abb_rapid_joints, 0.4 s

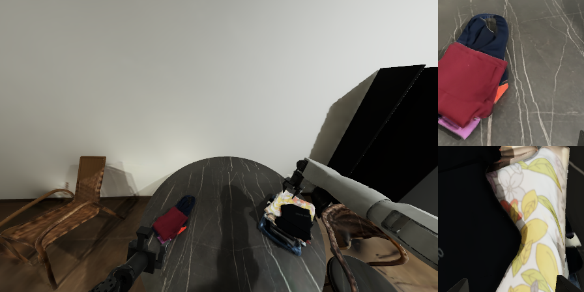R joints -59 -45 65 56 4 31 88, 675 -372 233, -19 26 -95, 79 61 1, 52. L joints -36 18 16 -136 18 44 10, 397 313 287, 83 -14 -54, -17 -99 0, 89. Torso joints -167. Base. Camera 152 65 870, 87 0 -49, 0 -100 0
T_ROB_R: MoveAbsJ [-59.0,-44.8,64.7,55.9,3.9,31.5,88.4], vmax, fine, tool0;
T_ROB_R: g_MoveTo 52.2;
T_ROB_L: MoveAbsJ [-36.1,18.2,15.8,-135.6,18.3,43.6,10.0], vmax, fine, tool0;
T_ROB_L: g_MoveTo 88.7;
Set_torso [-167.0];
Set_base [0.0,0.0,0.0];

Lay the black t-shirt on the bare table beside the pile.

T_ROB_R: MoveAbsJ [-59.5,-43.3,67.8,52.9,3.2,32.9,86.6], vmax, fine, tool0;
T_ROB_R: g_MoveTo 51.8;
Set_base [-0.2,0.0,0.0];
